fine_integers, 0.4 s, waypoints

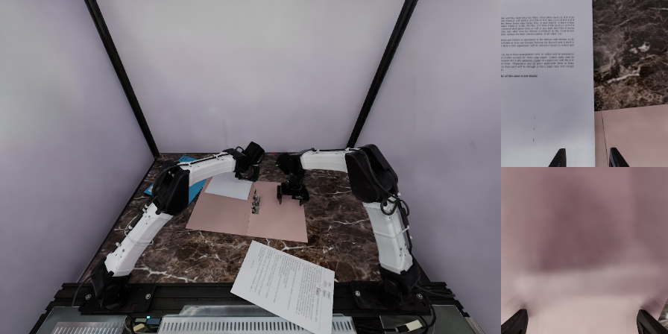R 360 -172 15, 1 1 -100, -11 -99 -1, 85. L 480 10 64, 57 -12 -82, -21 -98 -1, 32. Camera -165 3 675, 76 0 -65, 0 -100 -1
35972,-17201,1486,-31249,1686,-75,8462,47980,971,6417,29231,-3159,9301,3155

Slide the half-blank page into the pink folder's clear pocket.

34482,-18118,-939,-31767,1805,1078,8515,48031,757,3123,29232,-3198,9256,3174
